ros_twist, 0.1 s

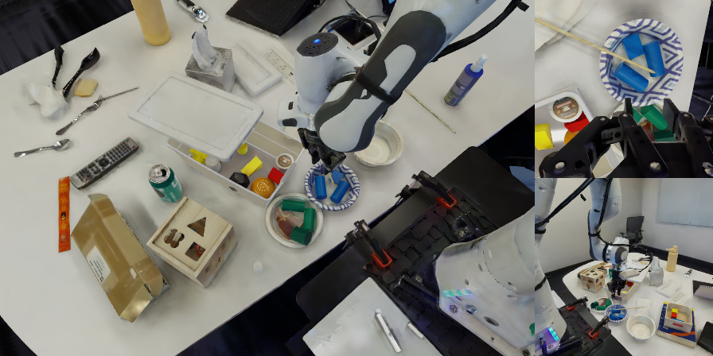R 390 32 139, -20 -3 -98, -98 3 19, 39. Camera 151 400 896, 35 -28 -89, -63 -78 0

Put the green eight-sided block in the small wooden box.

twist: {linear: {x: -0.069, y: 0.128, z: -0.032}, angular: {x: 0.01, y: 0.06, z: 0.37}}
gripper: {position: 0.038}
